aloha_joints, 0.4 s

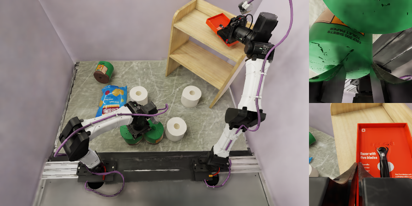R joints -13 111 143 -44 -41 -8, 495 -303 488, 86 49 -16, 49 -87 -1, 2. L joints -55 91 69 -67 -2 4, 149 108 118, 5 -1 -100, -86 -52 -4, 39. Camera -164 27 976, 51 -4 -86, -3 -100 2
[-0.960, 1.586, 1.207, -1.161, -0.040, 0.062, 0.45, -0.222, 1.945, 2.499, -0.772, -0.719, -0.135, 0.03]

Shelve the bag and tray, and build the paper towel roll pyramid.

[-0.960, 1.580, 1.205, -1.167, -0.042, 0.060, 0.25, -0.222, 1.942, 2.491, -0.766, -0.720, -0.131, 0.00]
